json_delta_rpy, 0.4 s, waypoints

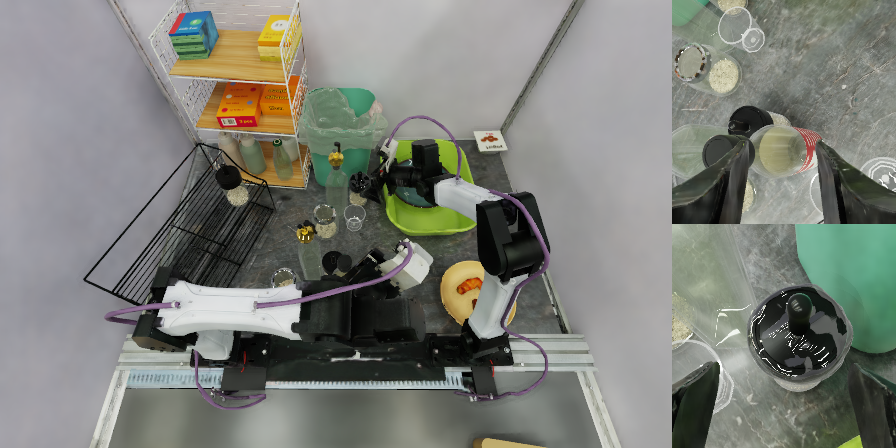R 451 -63 125, 39 85 -37, 90 -42 -3, 76. L 114 -42 279, 80 -34 -49, -54 -76 -36, 39. Camera -114 17 859, 50 2 -86, 0 -100 -2

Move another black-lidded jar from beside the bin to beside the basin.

{"right": {"position": {"x": 23.4, "y": 28.4, "z": -27.4}, "rotation": {"roll": 0.4, "pitch": -0.9, "yaw": -2.2}}, "left": {"position": {"x": 0.0, "y": 0.0, "z": 0.1}, "grip": 0.48}}
